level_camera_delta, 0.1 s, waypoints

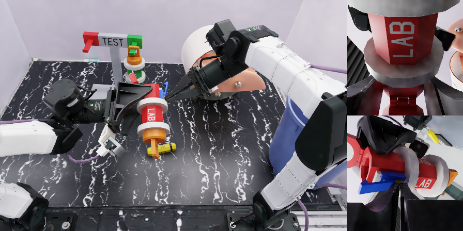R 18 414 454, -80 57 -16, 53 57 -62, 0. L -37 416 455, 99 -13 -5, 14 93 33, 46. Camera 708, 4 72 69, 100 -6 0

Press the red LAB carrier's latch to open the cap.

R508497503500499501500 L502499500500500500454
